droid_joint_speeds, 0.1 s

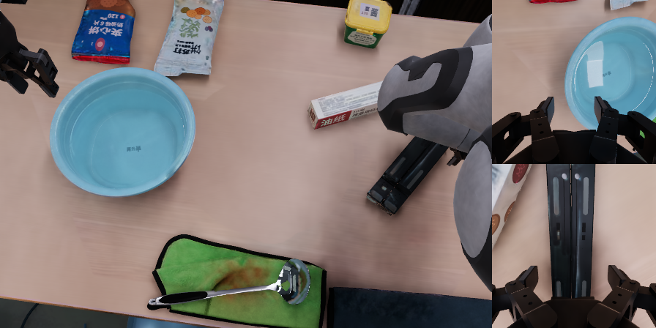R joints 20 19 -20 -137 14 154 -25, 497 -271 55, -1 -1 -100, -54 -84 1, 85. L joints 8 -2 15 -138 -12 131 -10, 439 398 187, -2 -18 -98, -8 -98 18, 49. Camera 60 -1 888, 39 6 -92, 15 -99 0

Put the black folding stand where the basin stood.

[-0.08, 0.16, 0.11, 0.05, 0.11, 0.11, -0.07, 0.00, 0.00, 0.00, 0.00, 0.00, 0.00, 0.00, 0.00, 0.42]
